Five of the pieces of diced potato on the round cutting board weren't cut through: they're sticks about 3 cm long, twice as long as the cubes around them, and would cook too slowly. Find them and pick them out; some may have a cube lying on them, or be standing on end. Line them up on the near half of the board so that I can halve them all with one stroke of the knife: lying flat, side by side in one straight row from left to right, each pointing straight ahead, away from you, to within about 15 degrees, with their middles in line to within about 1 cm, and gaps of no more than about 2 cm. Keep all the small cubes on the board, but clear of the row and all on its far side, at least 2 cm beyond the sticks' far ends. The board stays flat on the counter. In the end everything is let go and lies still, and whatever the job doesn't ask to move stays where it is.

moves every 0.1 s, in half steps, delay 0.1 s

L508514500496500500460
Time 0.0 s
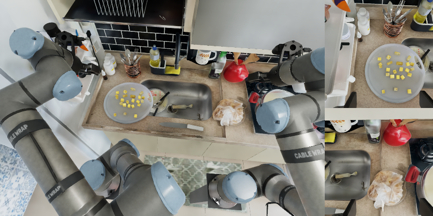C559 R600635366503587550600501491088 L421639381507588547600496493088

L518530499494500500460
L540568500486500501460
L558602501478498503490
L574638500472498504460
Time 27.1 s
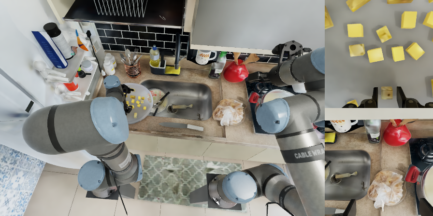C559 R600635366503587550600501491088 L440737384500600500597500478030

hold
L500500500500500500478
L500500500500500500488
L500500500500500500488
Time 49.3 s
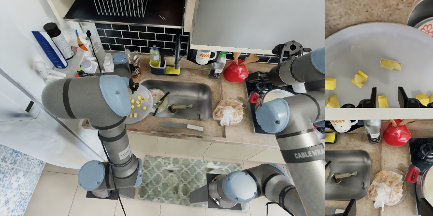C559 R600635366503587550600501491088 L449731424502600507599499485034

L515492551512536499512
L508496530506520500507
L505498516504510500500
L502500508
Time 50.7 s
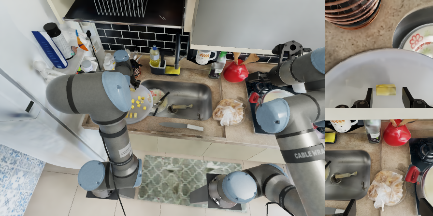C559 R600635366503587550600501491088 L451733431504599512595500469046

L500536496
L500526496
L500518498
L500510498500500500460
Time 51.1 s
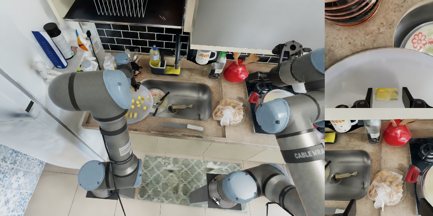C559 R600635366503587550600501491088 L451737431504599512595500469046

L500504498498500500460
L500502498498500500460
hold
L500500498500500500463
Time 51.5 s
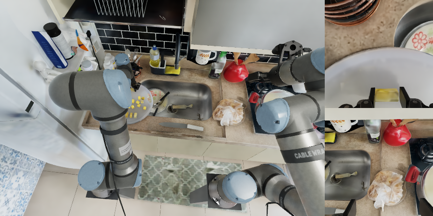C559 R600635366503587550600501491088 L451737431504599511595500469030

L500500500500500500471
L500500500500500500471
L498484494500494500471
L497470490500490500490
L490454463498460500490
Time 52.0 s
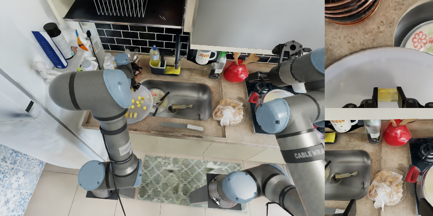C559 R600635366503587550600501491088 L451737430504599511595500470030

L482444437496434498490
L473454409494404498490
L468468388492382498490
L463482374494366500490
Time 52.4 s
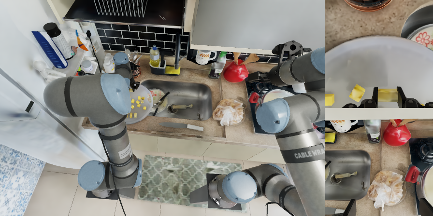C559 R600635366503587550600501491088 L449731423501600510600499499030

L462490368494358500490
L460496364496354502490
L460498362498352504490
L460498360500352504490
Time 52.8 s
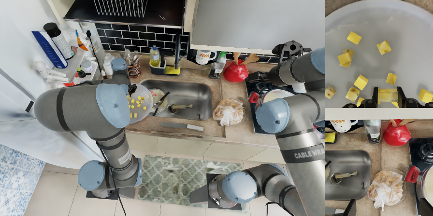C559 R600635366503587550600501491088 L444730407496600506583500555030

L460498360502352506490
L462514368504362506490
L465530378504370508490
L473540407504402506490
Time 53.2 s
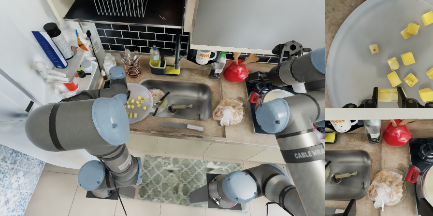C559 R600635366503587550600501491088 L440730390491600503538501593030

L480544435504430504490
L488536461502458504490
L495528478502476502490
L497520488500488502490
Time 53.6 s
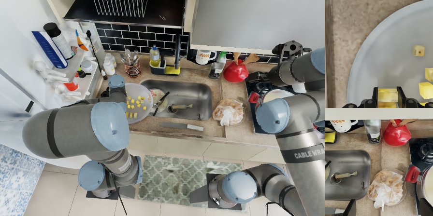C559 R600635366503587550600501491088 L437735383488599501510500599030

L500512494
L500506498
hold
hold
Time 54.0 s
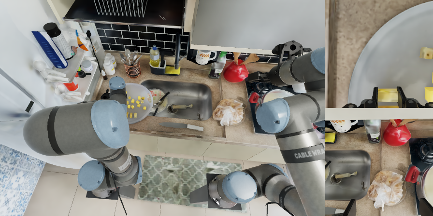C559 R600635366503587550600501491088 L437737382488599501508500600030

hold
hold
L500502500500500500514
L500502500500500500506
L500500500500500500506
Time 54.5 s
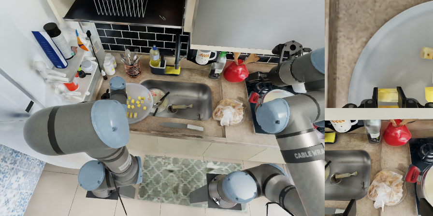C559 R600635366503587550600501491088 L437737382488599501508500600030

L500500500500500500506
L500484498500500500506
L500470498500500500495
L500446500
